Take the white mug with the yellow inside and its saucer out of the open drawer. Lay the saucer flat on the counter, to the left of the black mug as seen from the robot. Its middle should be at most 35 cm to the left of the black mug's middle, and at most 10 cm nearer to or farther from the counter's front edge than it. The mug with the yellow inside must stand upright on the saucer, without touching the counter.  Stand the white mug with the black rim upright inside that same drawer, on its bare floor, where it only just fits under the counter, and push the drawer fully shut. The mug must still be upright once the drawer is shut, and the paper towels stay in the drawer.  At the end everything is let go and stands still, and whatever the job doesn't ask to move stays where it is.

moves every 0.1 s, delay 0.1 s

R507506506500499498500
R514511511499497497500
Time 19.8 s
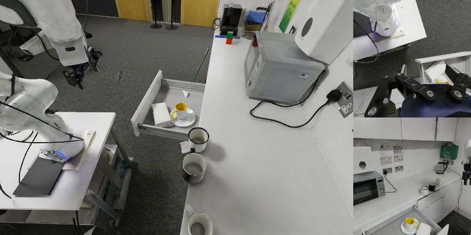C548 R417588377482594531534477591088e311535368

R524519519498495494500
R531525525498494493500
R534528529499493492500
R527522522500494493500
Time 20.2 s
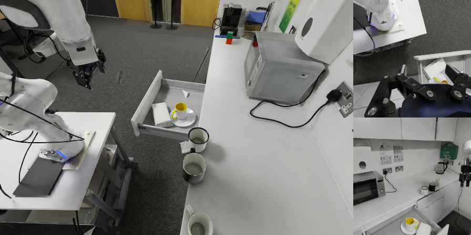C548 R424593383486595527528478593088e314534367

R527522522500494493500
R529522522500494492500
R532525526499493491500
R526521522499494493500
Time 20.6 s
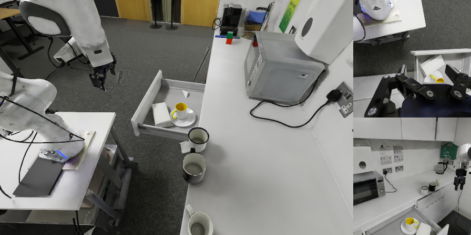C548 R432600389491596525522478595088e318532367

R527522523499494493500
R529522523500493492500
R533525526500492491500
R526521521500494493500
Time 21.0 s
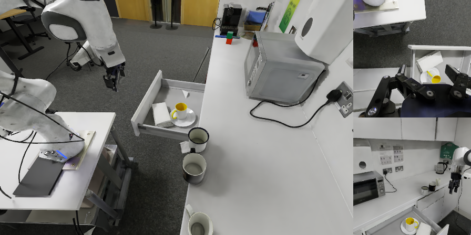C548 R439605395495597523516478596088e322530368

R527522522500494493500
R529522524500493492500
R533524527499492491500
R526521522500494493500
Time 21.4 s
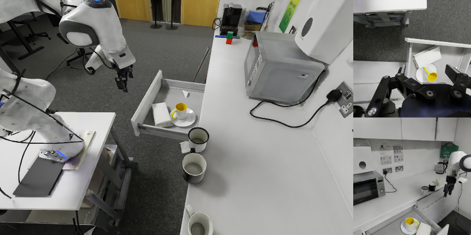C548 R447611401501598521509479597088e328528368

R527522523499494493500
R530523523499493493500
R533524526499492491500
R527520521499493493500
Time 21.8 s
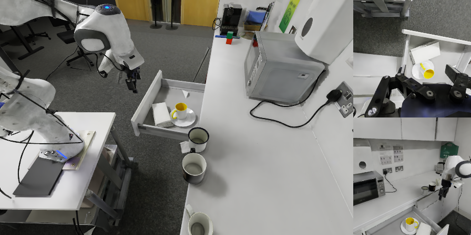C548 R454618408506598519503480598088e336526369

R529520521499493493500
R532520522499493493500
R536522525498492492500
R531518521498493493500
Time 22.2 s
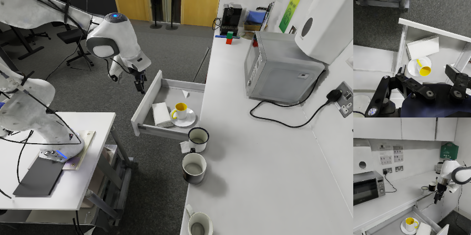C548 R461624414511597519497481598088e344525371

R532520522498493493500
R534521523498492492500
R537523526498492491500
R531519522498493493500
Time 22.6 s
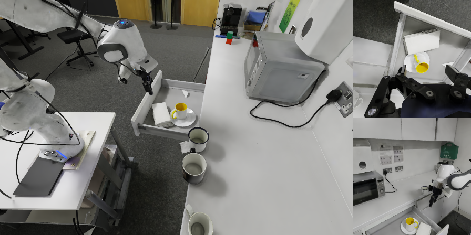C548 R470632421518597518489484598088e355525373

R531521522498493493500
R534522523498493493500
R537525526498493492500
R530521523499495494500
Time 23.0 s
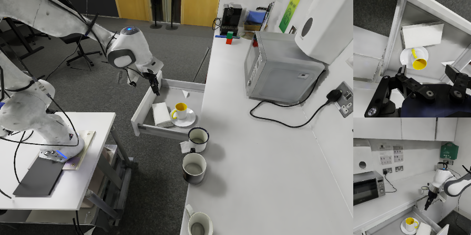C548 R478638427523596517480488597088e365526375

R531523524499496493500
R532525525499496493500
R535527528499495491500
R528522524500496493500
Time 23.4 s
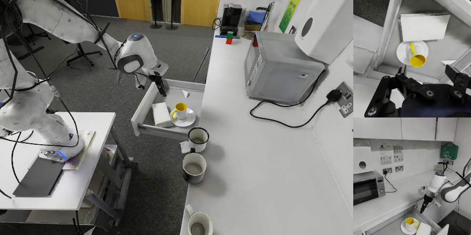C548 R484645432528595516475491596088e375529376

R529525523500496493485
R531527522499495493485
R535530524499495492487
R529525520499496493500
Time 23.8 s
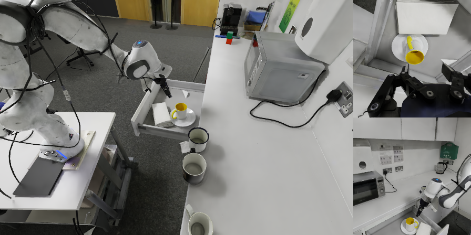C548 R491652438533593516469495595074e385533378

R529528521500496493484
R529529520499496493484
R529528520499496492486
R527527519499496493500
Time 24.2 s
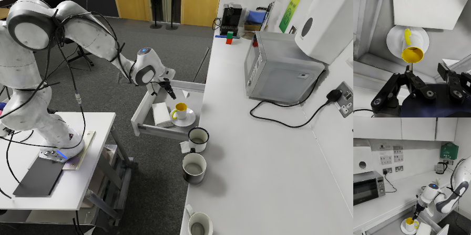C548 R498662443539591517463499593056e395540383

R521518514500497495500
R518515511500498495487
R517512509500498495487
R516511508500498495488
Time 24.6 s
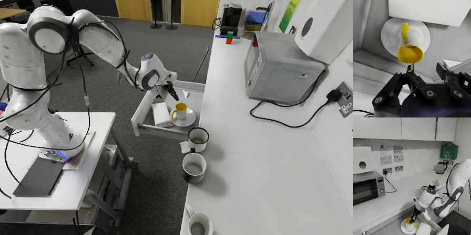C548 R502668447541590517460501592050e400544387

R514511508500498496500
R512510507500499496500
R512508506500499496500
R511507506500499496500
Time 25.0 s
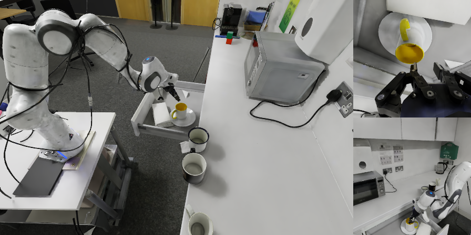C548 R504672448543589517458503591043e402547390

R511507506501499497500
R510506506501499497500
R509504504
R508502503
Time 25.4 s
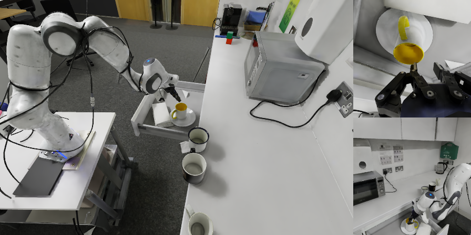C548 R505673449544588518457503590043e404549392

R506500502
R506499502
R505498502
R505499502
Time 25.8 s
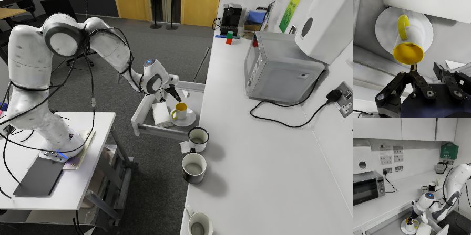C548 R506674450545588518457504590043e404550393

R504499501
R503500501
hold
hold
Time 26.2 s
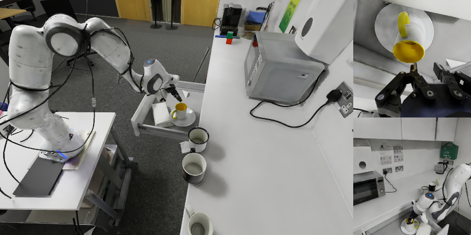C548 R507674450546587518457504590043e404550393

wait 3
R499505499
R499511498
R498519498
R498523498
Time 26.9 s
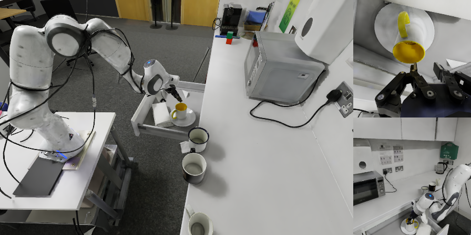C548 R507676450546587518457504590043e405552394

R498524498
R499519499
R500515499
R501512499
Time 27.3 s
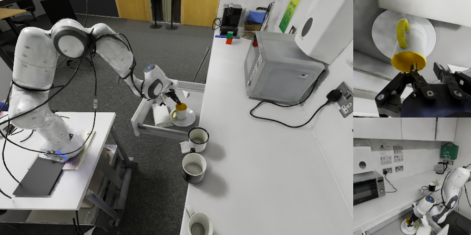C548 R506682449546587518457504590043e407555396

R501510499
R501510499
R501510499
R501508500
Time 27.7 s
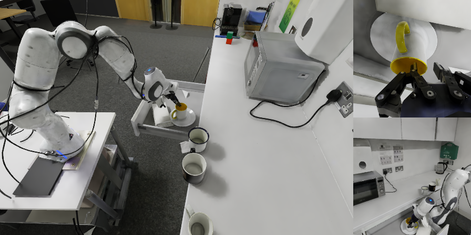C548 R506685449546587518457504590043e408556398

R501506500
R501504500
R501502500500500500460
R501501500500501500460
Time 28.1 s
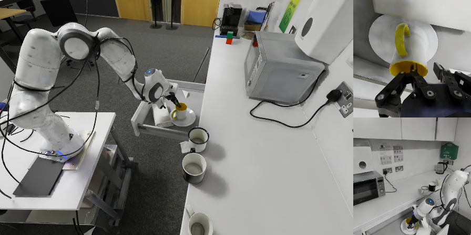C548 R506687449546587518457504590041e408558399

R501501500500501500460
R500501500500500500470
R500501500500500500480
R500500499500500500490
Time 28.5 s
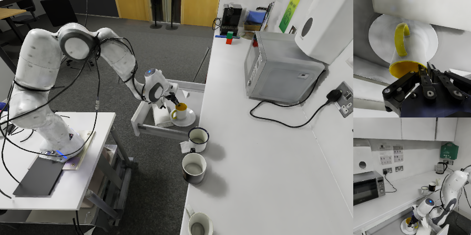C548 R506687449546587518457504590007e408558399

R500501499500500500493
R500501499500500500493
R500491499500500500493
R501482499
R504461499500501500493
R507439498
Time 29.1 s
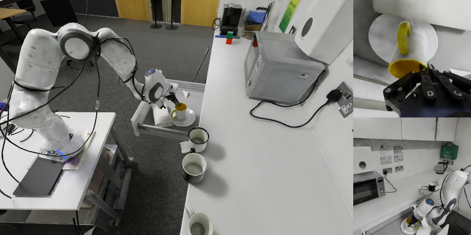C548 R506686449546587518457504590007e408557398

R512421497499503500493
R515410494498504500493
R509430493497502501493
R507433493497502501493
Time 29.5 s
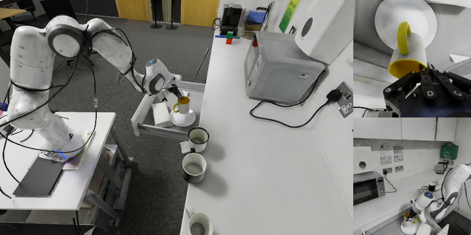C548 R513666449548586518462502593007e404550392

R508435493497502502493
R512430494498503502493
R517422494498503502493
R525422493498503502493
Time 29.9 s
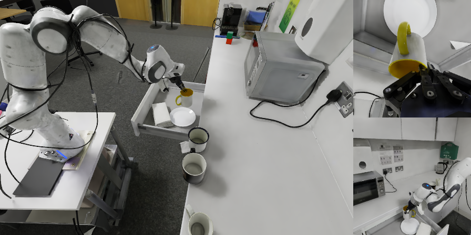C548 R517652448549586515466502594007e400545388

R532426493497504502493
R537443493497503502493
R541459495498502502493
R543472497499502502493
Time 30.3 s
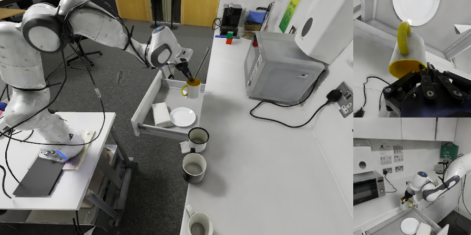C548 R527633446550586511473504596007e399543386

R547485499
R550492500499501502493
R552495500499501502493
R553498500
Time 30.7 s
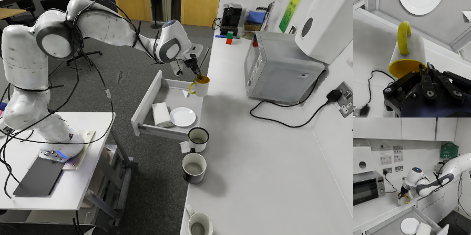C548 R541629444550586508478504597007e406550387

R553499500500501502493
R550500500
R536498501
R527503502
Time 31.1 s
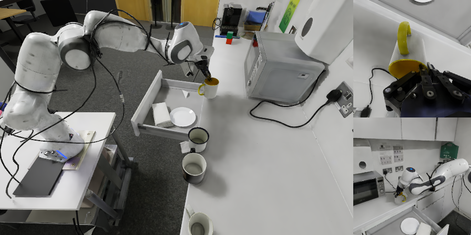C548 R552631443550587507480504598007e414559389

R518506502
R513507501499498501493
R510505500
R507503500
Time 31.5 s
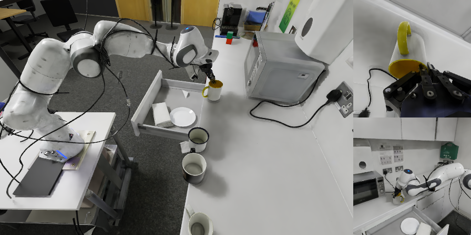C548 R558636443550586507481504598007e418566390

R504500500
R502499500
R502498500
R501500500
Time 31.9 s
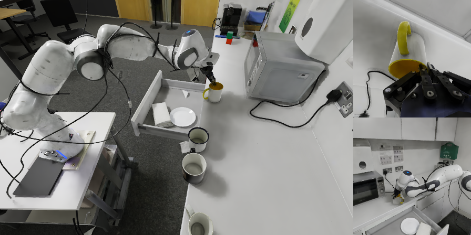C548 R559639443550587506481504598007e420569391

R501503500
R501504500
R501504500
R501504499
R501504499
R501504499
R501504499
R501504499
R500504499
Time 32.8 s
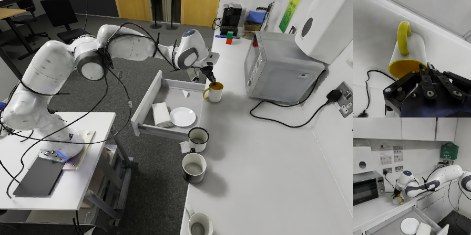C548 R559639443550586506480504598007e420569391

R500504499
R499504499
R499504499
R499504499
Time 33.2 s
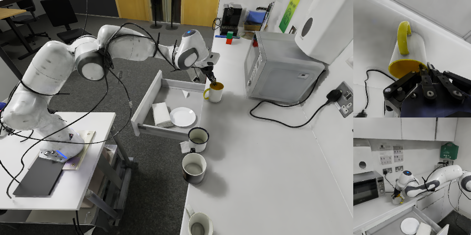C548 R560639443550586507479505598007e420570391

R499504499
R499502500500500501536
R499500500500501501536
R499499500500501501534
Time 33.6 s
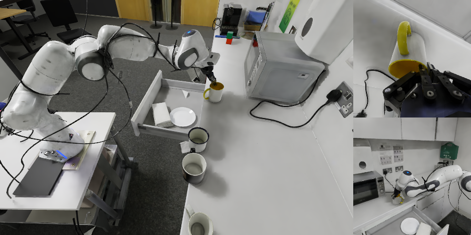C548 R560640443549587506479505598018e420570391

R499494501501500501525
R498480502501500500516
R497469502501500500507
R489450500
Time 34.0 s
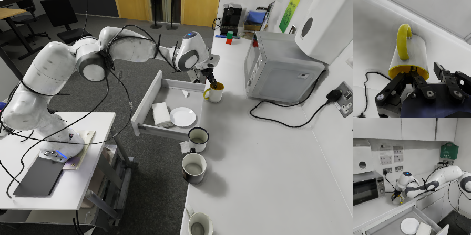C548 R560640443550587507479504598043e420570391

R481435498501502502500
R464441492502504505500
R450454488503505507500
R441471485504506508500
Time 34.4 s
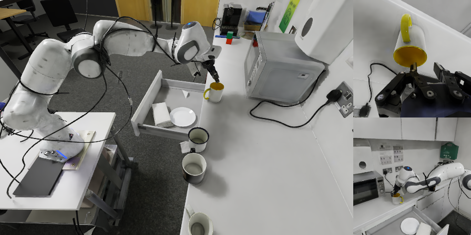C548 R558626442550586508481502598043e417564390

R433487481505508509500
R430495479505509509500
R428498479506510509500
R428501480507510508500
